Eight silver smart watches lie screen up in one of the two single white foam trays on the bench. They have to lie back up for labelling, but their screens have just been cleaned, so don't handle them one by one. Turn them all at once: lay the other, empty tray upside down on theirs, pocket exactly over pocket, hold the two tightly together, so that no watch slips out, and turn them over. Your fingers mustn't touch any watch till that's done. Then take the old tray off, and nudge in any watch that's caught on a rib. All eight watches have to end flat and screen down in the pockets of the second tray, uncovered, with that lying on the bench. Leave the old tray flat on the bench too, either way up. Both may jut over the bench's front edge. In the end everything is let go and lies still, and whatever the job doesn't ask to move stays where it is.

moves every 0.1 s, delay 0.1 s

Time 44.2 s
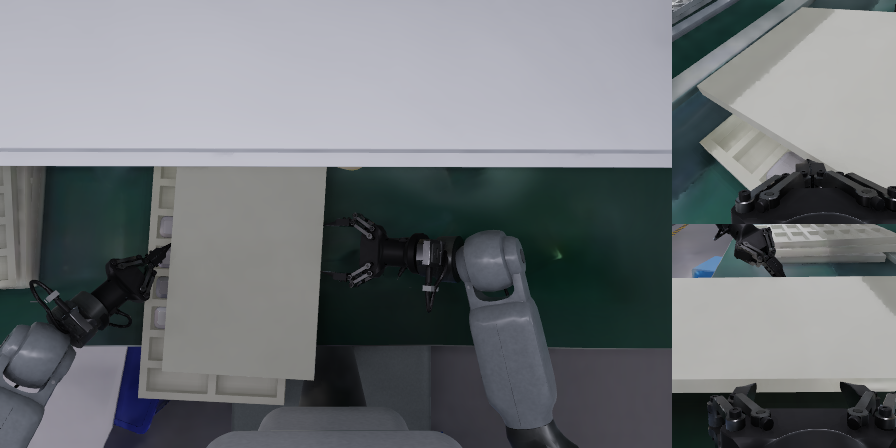C587 R495748257415553506507499600085e578702161 L426751260553560560562521424000e368653147

R552499499499499499500 L576488500502504496500e517533496
R554499497 L578487498502503495500
R554499495e545475499 L578487497501503495500
R554499495500499500500e549471500 L578487496501503496500
R556502494 L580485495502503495500
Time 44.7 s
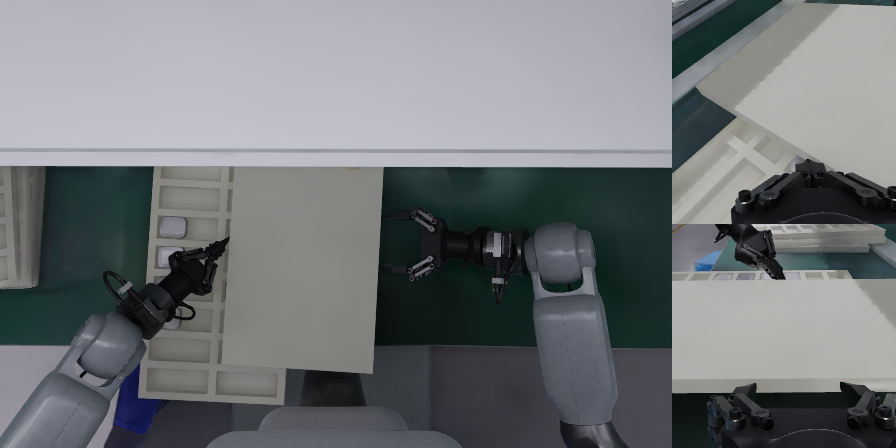C587 R523747257416554506507499600085e594694162 L455752261552561560561522424000e376668148

R555501494499499499500 L579485495502503495500e532539499
R553500494e535472503 L577486496501503495500e536539501
R552500495499499500500e537468505 L576485496501503494500
R545507494 L568491495501503494500
R534511494498499499500 L557498494501503495500
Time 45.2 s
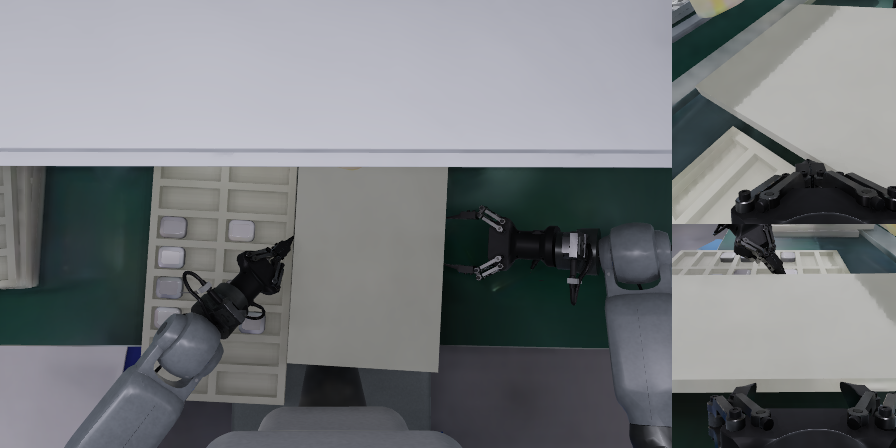C587 R550749257417556506507498600086e609683164 L481751261553560560561522424000e389684148

R514517494e513488509 L538509494500503496500
R502521495e510491511 L525516494499502496500
R495521494 L518517493499502496500e514508498
R492517496 L515513494500502497500e512506497
R489511497 L513507495500502497500
